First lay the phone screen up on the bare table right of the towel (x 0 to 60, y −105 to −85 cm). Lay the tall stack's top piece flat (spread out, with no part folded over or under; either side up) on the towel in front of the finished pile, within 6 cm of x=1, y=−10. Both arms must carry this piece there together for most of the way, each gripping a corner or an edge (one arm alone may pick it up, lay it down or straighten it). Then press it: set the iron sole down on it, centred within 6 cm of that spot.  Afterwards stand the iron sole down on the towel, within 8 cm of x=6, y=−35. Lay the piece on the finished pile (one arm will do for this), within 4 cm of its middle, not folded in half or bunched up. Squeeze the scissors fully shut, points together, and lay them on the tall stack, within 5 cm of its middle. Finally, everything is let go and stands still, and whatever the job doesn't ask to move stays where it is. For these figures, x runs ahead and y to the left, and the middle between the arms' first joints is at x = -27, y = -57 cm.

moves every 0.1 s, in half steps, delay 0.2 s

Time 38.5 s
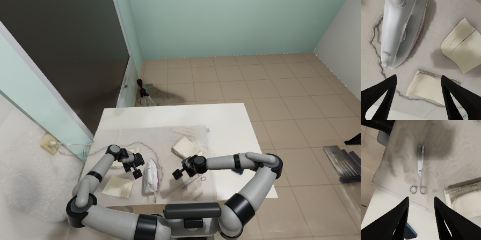C552 R505744341500600498445502583038e582665317 L423744349500600500412500453067e411654277

R530552509500506500500e505506496 L535496505500526500500
R523560508500504500500e499508503 L534496503498526501500
R526562506 L539494505499528498500
R508534503 L525498503499516498500e496506512
R502532504 L517502499498512501500
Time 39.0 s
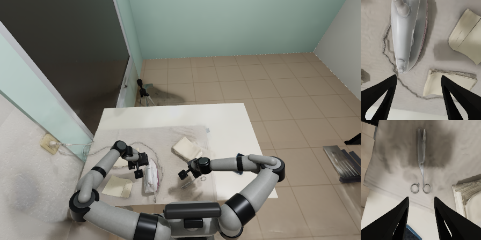C552 R513756343501600498450502586038e584666315 L431742351499600501403500475067e412654281

R500536504 L514504496496510502500
R501542502e488510514 L512502497499510503500
R499534503e488504512 L513498501501510502500
R499524503 L511500500500510500500
R500518504 L509498501498508501500
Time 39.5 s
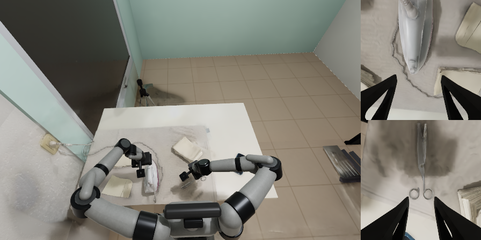C552 R514763343500600498450502587038e584670317 L436741352500600500401500484067e412654283

R499520503 L511500500498506501500
R501520502 L511502500498506501500
R500522500 L509500501500506500500
R501520502 L507500501
R499514503 L504502498
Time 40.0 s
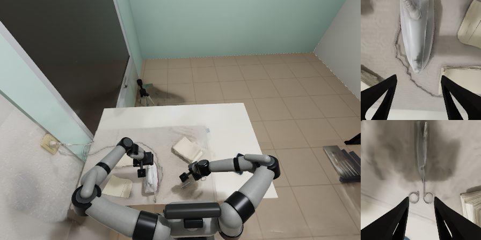C552 R514766344500600498450502587038e582671319 L438741352500600500401500488067e413654284

R500508504 L504502498
R500506504 L504502498
R500506504
R500506504
R500506504
R501504502
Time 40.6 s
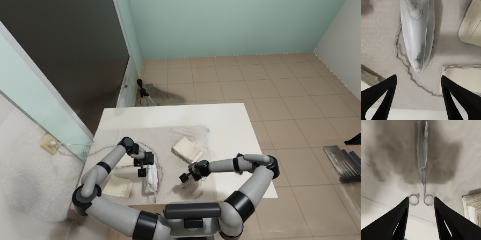C552 R514768343500600498450502586038e582672319 L438741352500600500401500490067e413654285

hold
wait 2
L503528492
L505556487500496500500
L504548488
L495546487
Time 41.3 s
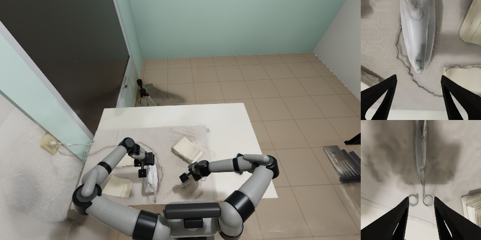C552 R514769344500600499450501587038e582672320 L440743352500600501400500491067e412654285

L495542498
L497548493498494501500
L496536491
L498528494
L497526499
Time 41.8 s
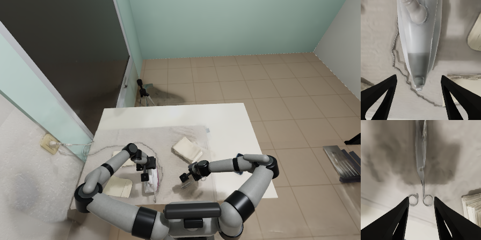C552 R514769344500600499450501587038e582672320 L440754351500600500401500488067e411658288

L498526496
L498522494
L496520495
L496520495
L497522497
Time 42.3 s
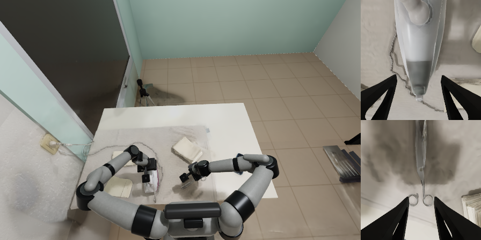C552 R514769344500600499450501587038e582672320 L440758351500600500401500488067e411659290

L497518497
L497512497
L495506498
L495504498
L495504498
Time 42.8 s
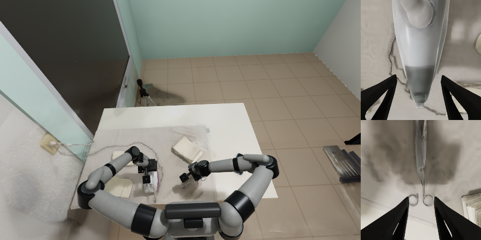C552 R514769344500600499450501587038e582672320 L440761351500600500401500488067e411660291

L495504498
L497504497
L497502499
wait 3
L498500501500500500460
L498500501500500500460
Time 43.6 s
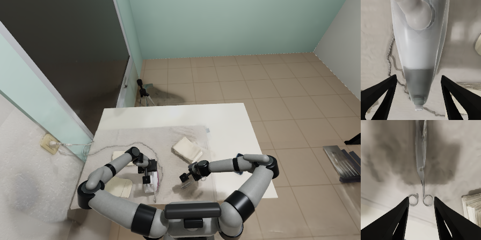C552 R514769344500600499450501587038e582672320 L440762350500600500401500488067e411660291

L498500501500500500464
L500500500500500500484
L500500500500500500486
L500500500500500500486
L500500500500500500486
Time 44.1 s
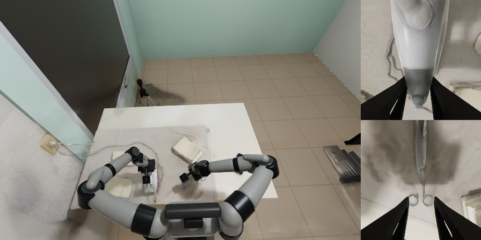C552 R514769344500600499450501587038e582672320 L440762350500600500401500487033e411660290

L500478500
L499458498
L491436493
L473418498
L456432488507488501490
L445450482506480500490
L445468477504480500490
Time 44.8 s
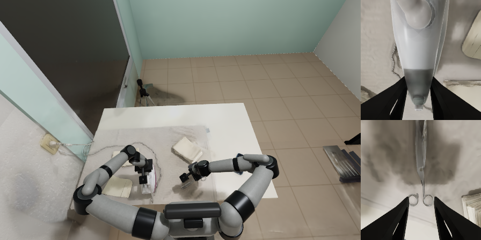C552 R514769344500600499450501587038e582672320 L436753346500600497401500487033e411657285

L444478474502478499490
L439478478503474501490
L441480483503476501490
L438482487503474501490
L437484489504470500490
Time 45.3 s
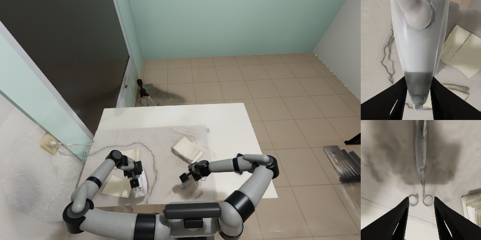C552 R514769344500600499450501587038e582672320 L422749339500600498405500468033e409656272

L445486492504474500490
L438488496503474501490
L435488501504474500490
L437490500503476501490
L436494503504478500490
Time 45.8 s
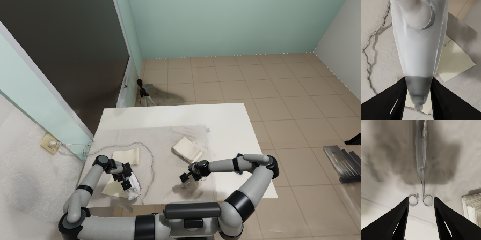C552 R514769344500600499450501587038e582672320 L408748335500600498414499448033e409657266

L436496507504480500490
L437494509506482500490
L446506510504490500490
L461518510
L467520509
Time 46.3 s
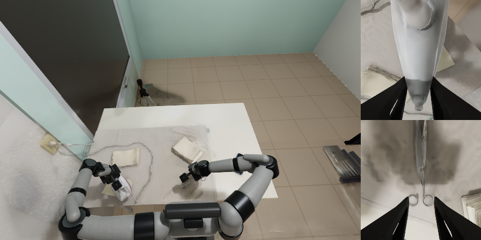C552 R514769344500600499450501587038e582672320 L391751333499600498425498434033e408658267

L486518514
L499514520
L507512521506500498490
L505508517
L502506514
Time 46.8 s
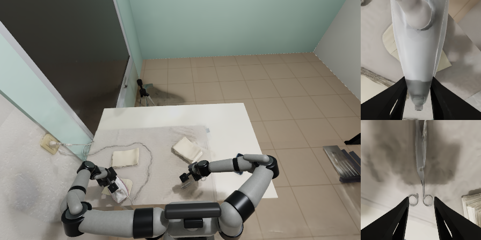C552 R514769344500600499450501587038e582672320 L385758332500600497426498433033e407660271

L499504513
L501504513
L501506513
L501506513
L501502513504500500514
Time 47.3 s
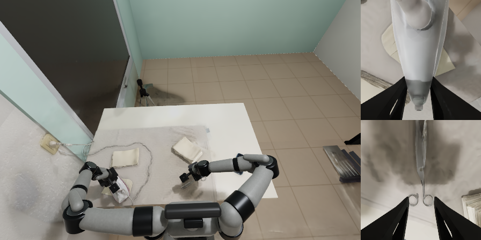C552 R514769344500600499450501587038e582672320 L386761333500600498426499433033e406661273

L501500513504500500513
L503500512503500501511
L504500505
L502500506
hold
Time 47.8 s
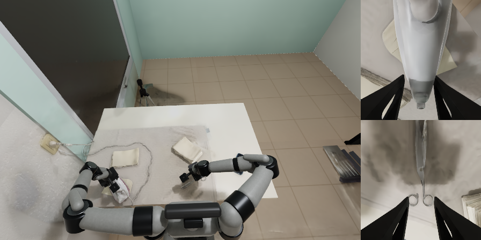C552 R514769344500600499450501587038e582672320 L385762334500600500426500433044e406661273

hold
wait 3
L501498502500500500474
L500498500500500500474
L503498503501500497484
L505498502501500497487
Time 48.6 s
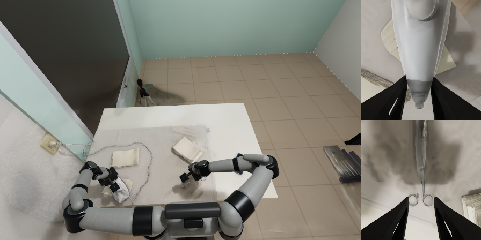C552 R514769344500600499450501587038e582672320 L385762334499600499426499433034e406661273

L503498503501500497487
L503498503502500499487
L503476503
L505454502
L521432504
L524418510502502504490
L542434513503510503490
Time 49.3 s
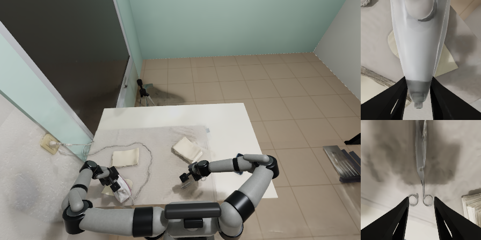C552 R514769344500600499450501587038e582672320 L388760334502600499425500433032e406660273

L558458515503516503490
L561476512503516503490
L556484509502518504490
L557488511500522504490
L555490512500524504490
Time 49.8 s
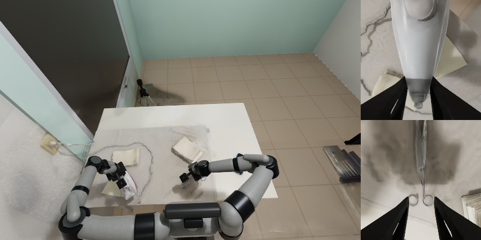C552 R514769344500600499450501587038e582672320 L403748337502600500418501442032e408657267

L560492519502526504490
L559492521502528506490
L557494524502526506490
L562494530503526503490
L562492535503526503490
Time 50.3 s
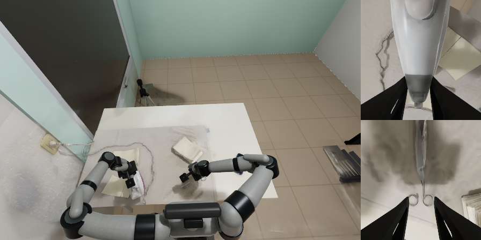C552 R514769344500600499450501587038e582672320 L418748339501600498408500461032e409656270

L560494536503526503490
L560500536503522501490
L561504538503520501490
L557504537503518503490
L529522533503512503490
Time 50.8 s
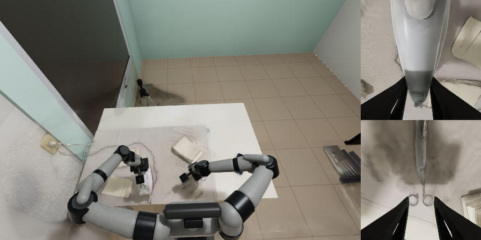C552 R514769344500600499450501587038e582672320 L433748345501600498402500479032e410656279

L499538529503506503490
L484536519
L475524513
L477514512
L472514510
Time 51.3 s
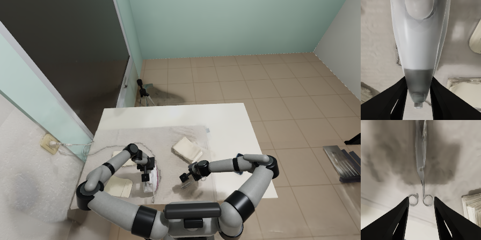C552 R514769344500600499450501587038e582672320 L440756351500600498401500488032e411659290

L474510511
L478506509
L485498511
L487500510
L488504512
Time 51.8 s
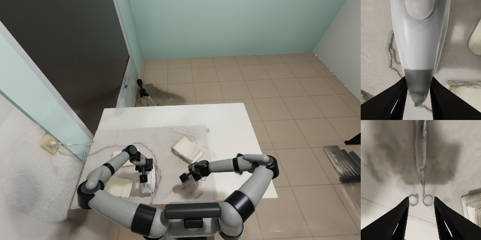C552 R514769344500600499450501587038e582672320 L436760351501600498401501489032e411660291

L487508510
L487508510
L489504509502500504539
L486502508502498504539
L486502504502498504530
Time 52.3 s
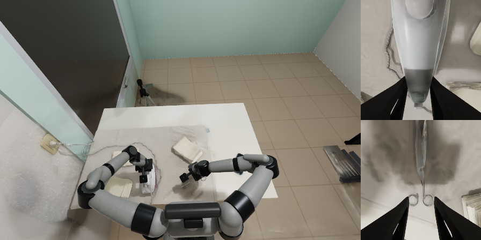C552 R514769344500600499450501587038e582672320 L436762351501600499401501488035e410661291

L487504501502498504510
L489504500
L488504498
L490504498
L493502499
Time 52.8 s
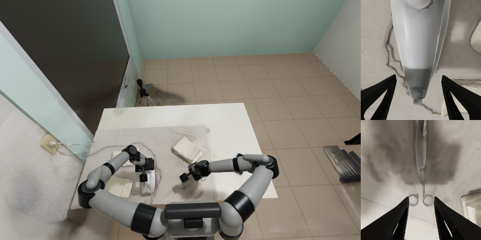C552 R514769344500600499450501587038e582672320 L436762353501600500401501488069e410661292

L496500500
L496500500
L497502497
L497500497
hold
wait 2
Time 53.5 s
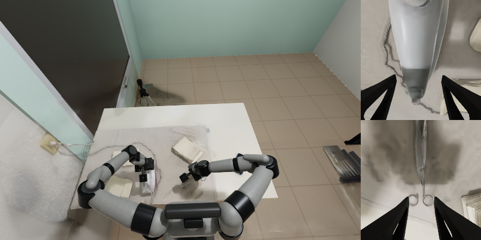C552 R514769344500600499450501587038e582672320 L435762353500600501401500487069e410661291

L499462498498494501500
L497422499498488501500
L469432504502476499500
L438470502504466498500
L447496498502474499500
L454502493500474500500
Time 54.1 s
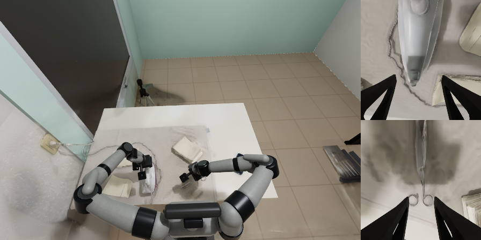C552 R514769344500600499450501587038e582672320 L432752352500600500403500477069e411657286

L455500495500468500500
L441500494500460500495
L437500494500458500495
L444498495500460500489
L446500494500460500493
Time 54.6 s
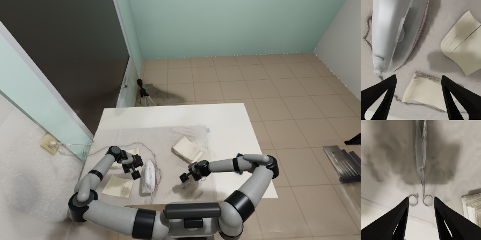C552 R514769344500600499450501587038e582672320 L419752351500600500412500453068e409658281

L445502492500460500489
L445504492500460500493
L443506493499460498489
L443510493499460498493
L441516494500460500488
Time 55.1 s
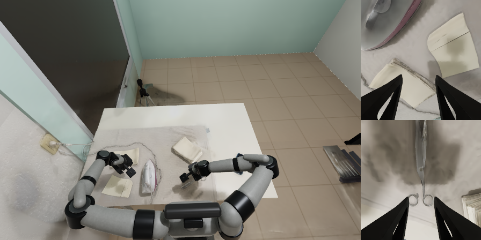C552 R514769344500600499450501587038e582672320 L404752350500600501435500424048e408658276

L443520493500460500492
L445534492499460498490
L451544492499466498495
L465540495500476500500
L486534502502486499500
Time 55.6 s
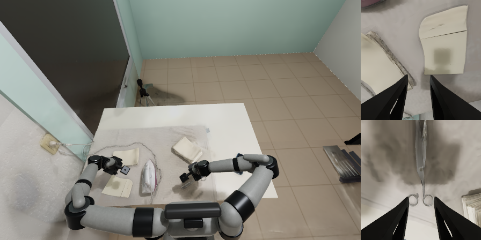C552 R514769344500600499450501587038e582672320 L390757348499600500464500407031e407660276

L496532506503494497500
L500534506
L502528506502498499500
L503520507
L503516507
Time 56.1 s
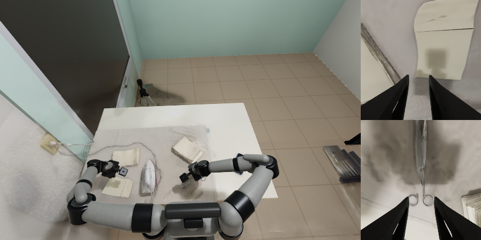C552 R514769344500600499450501587038e582672320 L385765347500600499474499403030e406663279

L502518506502498499500
L498518505
L500518504
L502514506
L503508507
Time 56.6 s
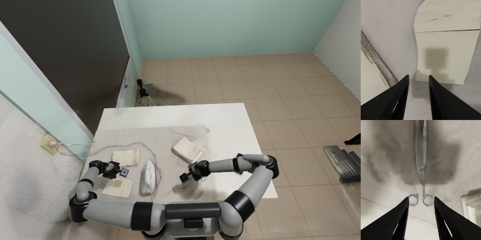C552 R514769344500600499450501587038e582672320 L384769347499600500476499403030e406664281

L501502508
L501500508
L501500508
L501500508
L502500506
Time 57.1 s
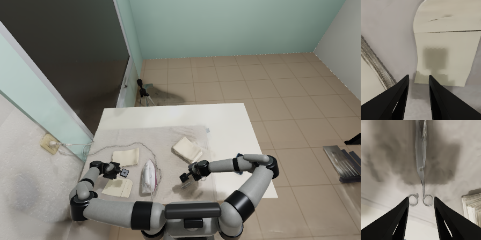C552 R514769344500600499450501587038e582672320 L384771347500600500476499403030e405665282

L502500504
hold
hold
L498518501500498500500
L497532499
L499528498497498499500
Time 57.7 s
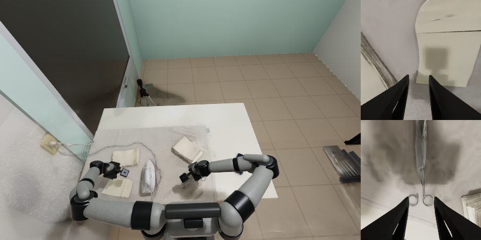C552 R514769344500600499450501587038e582672320 L385771347500600500476500403030e405665282

L500522500
L498520501500496500500
L501520502
L503516503
L503510503
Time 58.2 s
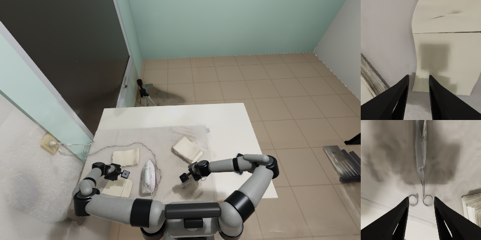C552 R514769344500600499450501587038e582672320 L384778347499600499478499403030e405668286

L502510504
L500512504
L501514502
L502508504
L500502504502500499470
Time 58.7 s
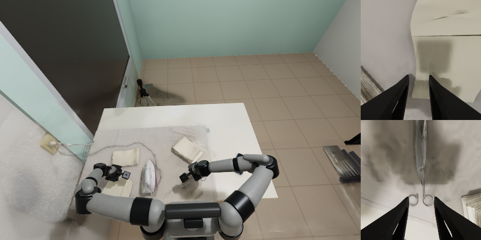C552 R514769344500600499450501587038e582672320 L384781346500600499478499402030e405670288

L500498504502500499470
L500498504502500499484
L502498504500500500492
L502498504500500500492
L501498502500500500492
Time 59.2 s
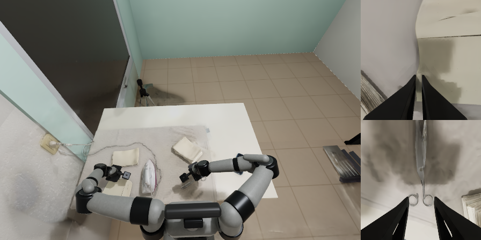C552 R514769344500600499450501587038e582672320 L384782347500600500478499402008e405670288

hold
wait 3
L502468506
L502438510
L501412530503496501492
L496406543505492502492
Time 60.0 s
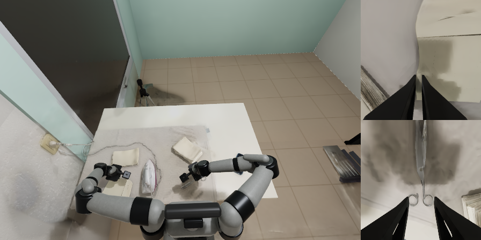C552 R514769344500600499450501587038e582672320 L384781347500600499478499402008e405670288

L500432558507488501492
L497458566508484503492
L497478560506484504492
L501490565506484504492
L498500568506482504492
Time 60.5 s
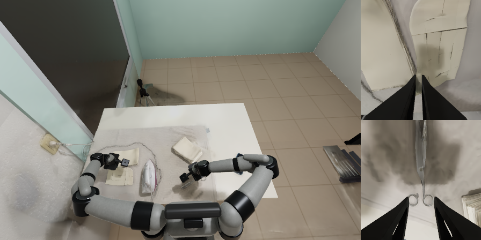C552 R514769344500600499450501587038e582672320 L384763361497600505487505401008e407665286

L496508564505482502492
L500518563505484502492
L496524564505484502492
L500528563505486502492
L501530554503490501492
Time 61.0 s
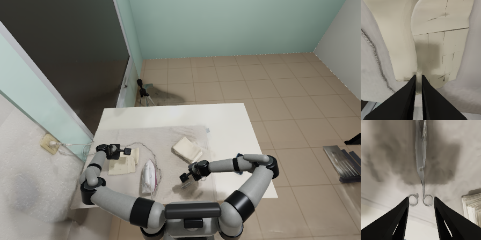C552 R514769344500600499450501587038e582672320 L382761376493599511501511401008e408668296

L502530542
L500526532
L498524522498500501492
L502518514
L502516510
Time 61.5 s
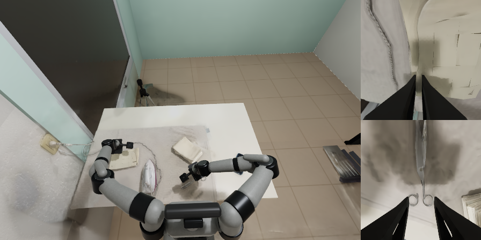C552 R514769344500600499450501587038e582672320 L381767390491599514508515401008e412676307

L501514508
L499514509
L501514508
L501514508
L503514507
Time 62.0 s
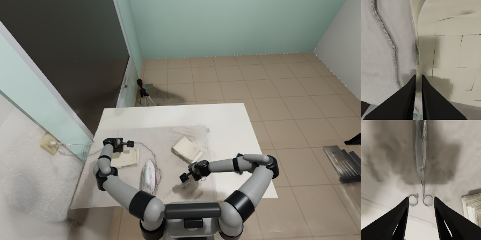C552 R514769344500600499450501587038e582672320 L381770394491599514508515401008e413679311

L501510502
L501506497498500501524
L500504496498500501524
L498502496500500500520
L498502496
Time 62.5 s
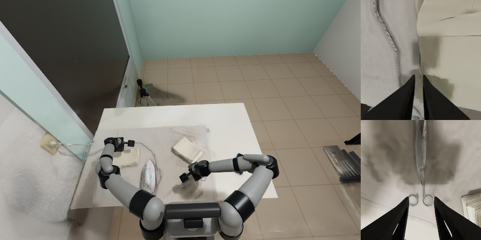C552 R514769344500600499450501587038e582672320 L381771396491599514508514401020e415681314

L500502496
hold
hold
L497502497
L497502497
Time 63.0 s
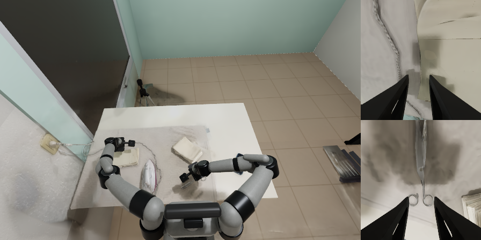C552 R514769344500600499450501587038e582672320 L382771396491599514508514401031e415681314

hold
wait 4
R503510503 L501470502
R508522503 L500442500
R508530503 L498422494
R503526501 L495426489
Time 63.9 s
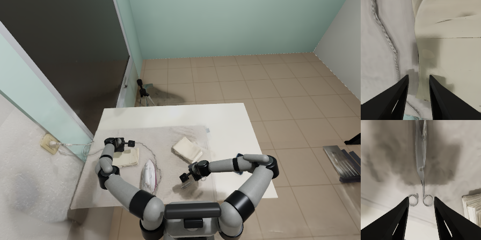C552 R514770344500600499450501587038e582673320 L382770395491599513508514401031e414680312

R499520503 L495442483
R501512502 L497466488
R501512502 L498476486
R501512502 L501478482
R501512502 L501476480
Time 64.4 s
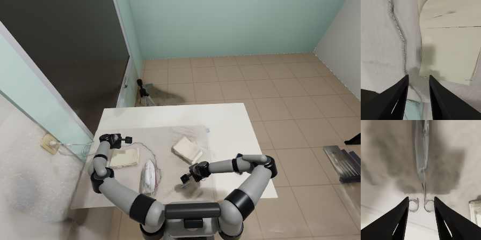C552 R515775344500600498450502587038e582676321 L382756393491598515508516402031e412672307

R498510501 L498474486
R499508503 L499482487
R499508503 L500486489
R501508502 L500486489
R501508502 L501486487
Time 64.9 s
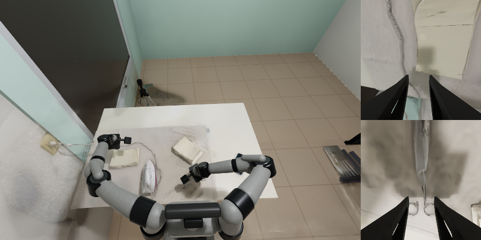C552 R515777344500600498450502587038e582677322 L382752390491598515508515402031e411669303

R501506502 L500486489
R501504502 L499490492
L500494496
L500498496
hold
